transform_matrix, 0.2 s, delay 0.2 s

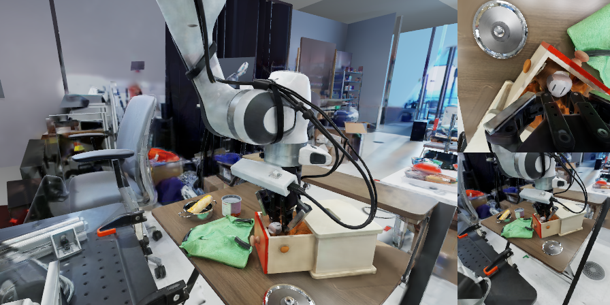R 622 -52 81, 0 0 -100, -19 98 0, 18. Camera 284 -402 387, 48 84 -24, 87 -50 0
matrix: -0.981 -0.192 0.005 0.622 -0.192 0.981 0.002 -0.052 -0.005 0.001 -1.000 0.081; gripper: 0.018

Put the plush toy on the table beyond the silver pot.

matrix: -0.981 -0.193 0.004 0.617 -0.193 0.981 0.003 -0.052 -0.005 0.002 -1.000 0.135; gripper: 0.000
